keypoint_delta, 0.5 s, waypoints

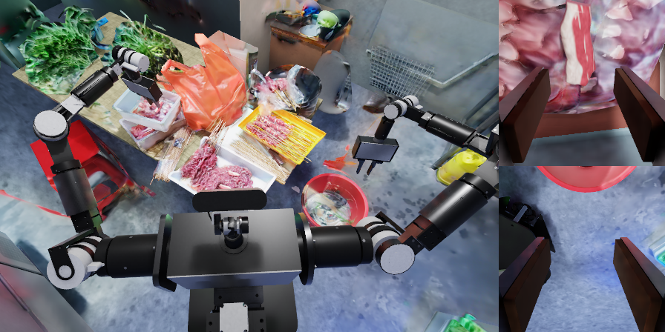R 474 956 542, -4 97 -26, 99 0 -13, 36. L -429 877 848, 8 99 15, 89 0 -46, 36. Camera 1048, 0 86 51, 100 0 0

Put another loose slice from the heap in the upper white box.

R500500500496500500505500499 L552391462496502486499499508
